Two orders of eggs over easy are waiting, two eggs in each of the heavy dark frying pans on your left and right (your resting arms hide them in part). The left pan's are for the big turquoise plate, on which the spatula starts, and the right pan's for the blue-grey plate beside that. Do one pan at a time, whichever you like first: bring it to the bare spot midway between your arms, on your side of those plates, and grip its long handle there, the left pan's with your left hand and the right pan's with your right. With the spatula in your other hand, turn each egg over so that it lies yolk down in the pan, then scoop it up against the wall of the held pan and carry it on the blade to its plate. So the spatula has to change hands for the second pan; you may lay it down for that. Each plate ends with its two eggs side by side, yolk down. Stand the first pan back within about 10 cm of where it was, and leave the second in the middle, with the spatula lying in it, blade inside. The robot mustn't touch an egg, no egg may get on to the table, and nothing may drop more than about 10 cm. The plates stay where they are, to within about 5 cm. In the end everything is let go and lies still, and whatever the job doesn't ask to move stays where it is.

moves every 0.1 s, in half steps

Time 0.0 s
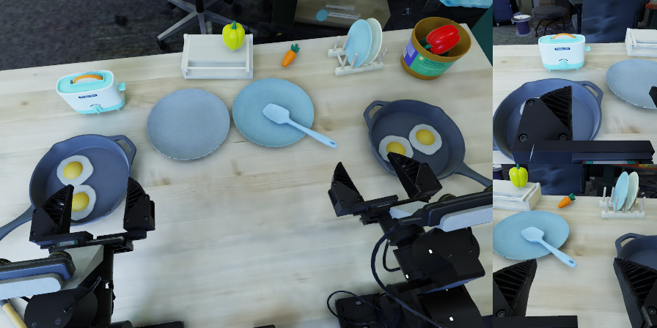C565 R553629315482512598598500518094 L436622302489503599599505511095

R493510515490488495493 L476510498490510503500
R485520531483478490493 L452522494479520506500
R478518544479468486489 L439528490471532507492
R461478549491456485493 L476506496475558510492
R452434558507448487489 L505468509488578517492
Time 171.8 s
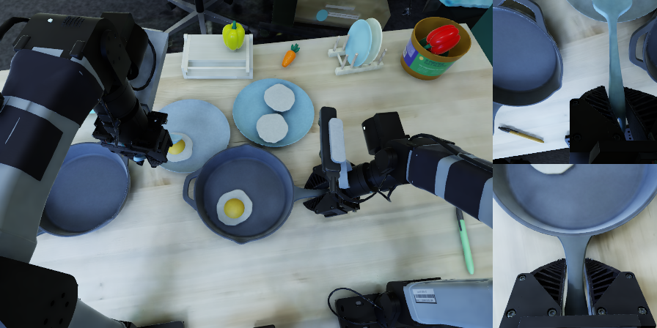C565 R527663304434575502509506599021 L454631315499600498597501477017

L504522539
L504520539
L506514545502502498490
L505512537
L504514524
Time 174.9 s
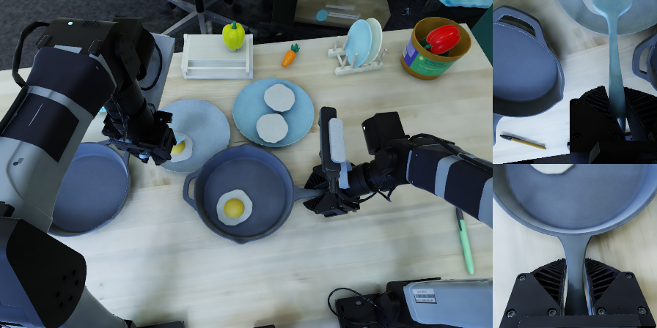C565 R527663304434575502509506599021 L454636318498600496597501476017

L498504482
L496500476
L497490472
L493486463498500498490
L492482457
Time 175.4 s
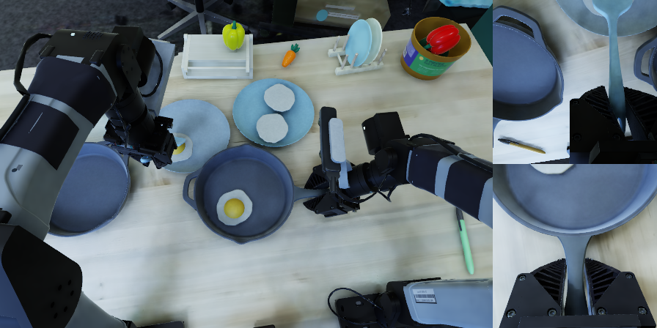C565 R527663304434575502509506599021 L454638317498600498597501476017

L490480451
L489478447494500499490
L489478447494500501490
L491478449494500501490
L490478451494500501490
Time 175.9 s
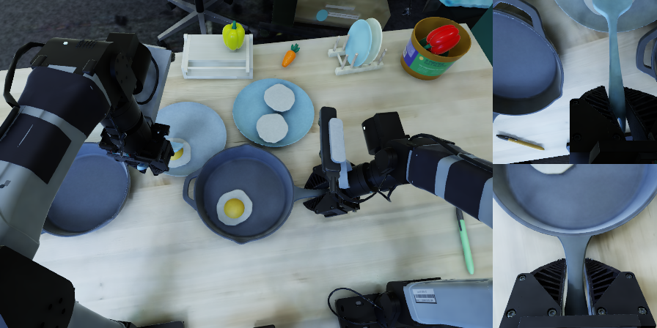C565 R527663304434575502509506599021 L453638313498600497597501476017

L490478451494500499490
L490476451494500499490
L490476451494500499490
L492476455494500499490
L492476461
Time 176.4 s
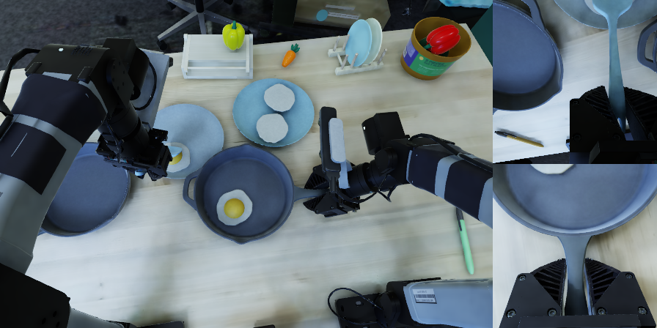C565 R527663304434575502509506599021 L453638311498600497597501477017

L491478463
L493478465
L493478465
L493478465
L495480469
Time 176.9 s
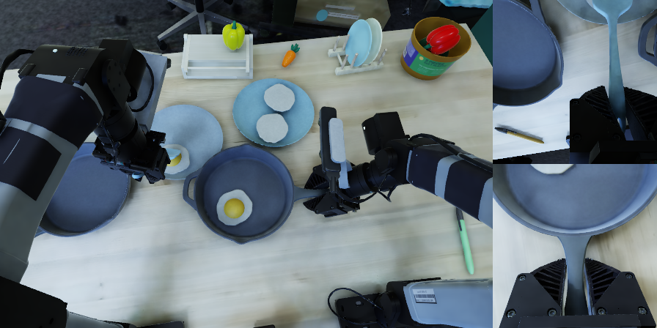C565 R527663304434575502509506599021 L452636308498600496597501477017

L496486478
L499496488
hold
hold
L501502506
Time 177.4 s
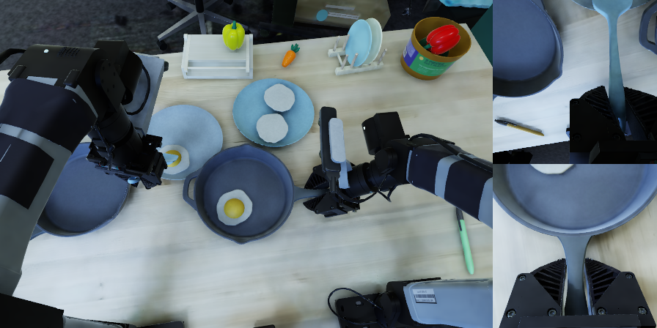C565 R527663304434575502509506599021 L451635306498600494597500476017

L501502506
L501502506
L501502506
L501502506
L501502506
L501502506
L501502506
L501482506
L501462506
L492462481508504499490
L482472458516508497490
L472494431520510496490
L469502427529512493490
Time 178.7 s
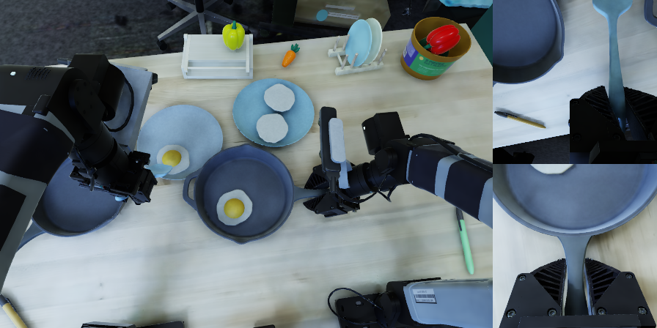C565 R527663304434575502509506599021 L448632295500600496597499475017

L474504451533514493490
L475512466537516493490
L478514476537516493490
L478514478535516493490
L488504499530514497490
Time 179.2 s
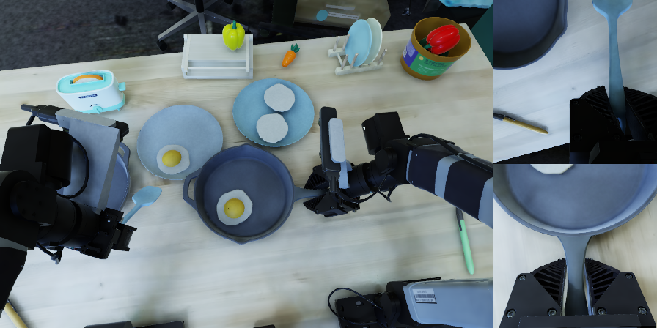C565 R527663304434575502509506599021 L442635280504599510596499470017

L496508518526514496490
L501516530524512498490
L503522536520508498490
L504518541520506498490
L504510547520504498490
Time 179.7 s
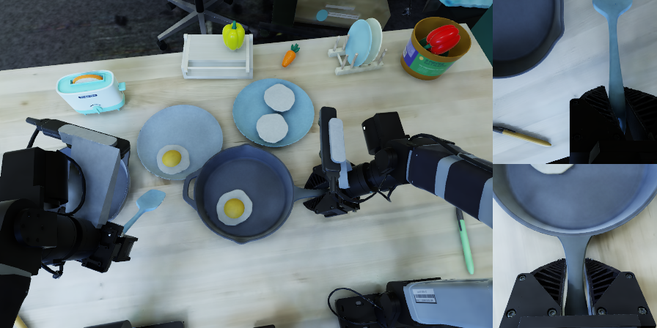C565 R527663304434575502509506599021 L442640279507599515594499466017

L502504542520502500490
L502502540518502500490
L502504540518502500490
L504504541516502499490
L504506539516502499490
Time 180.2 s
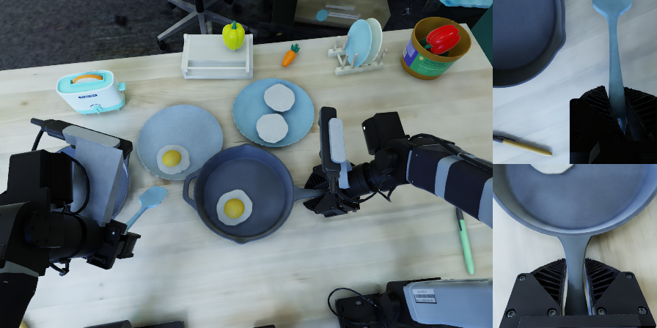C565 R527663304434575502509506599021 L442643281507598517594499465017

L505502537516500499490
L505500535514500499490
L505496533514500499490
L503494532514500499490
L505494529512500499490
